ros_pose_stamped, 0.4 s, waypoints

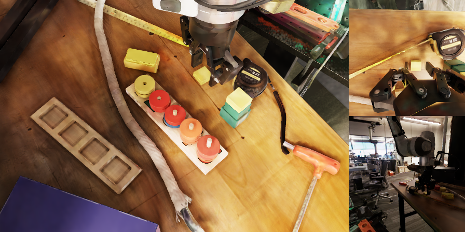R 471 12 19, -1 1 -100, 24 97 1, 46. Camera 780 204 537, -34 -30 -89, -67 75 1
pose: {position: {x: 0.4714, y: 0.0116, z: 0.0195}, orientation: {x: -0.122, y: -0.993, z: -0.005, w: 0.005}}
gripper: {position: 0.0459}

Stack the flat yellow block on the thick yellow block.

pose: {position: {x: 0.4752, y: 0.0106, z: 0.0152}, orientation: {x: -0.119, y: -0.993, z: 0.000, w: 0.001}}
gripper: {position: 0.0000}
